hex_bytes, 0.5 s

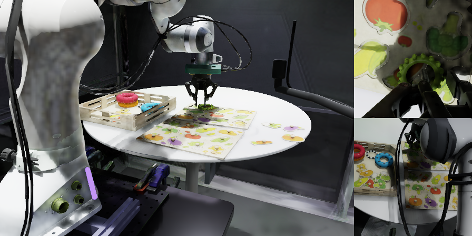R 99 344 1160, -1 100 -1, -99 -1 13, 31. Camera 371, 0 33 94, 100 0 0

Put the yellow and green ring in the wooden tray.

804805829800800800A3E
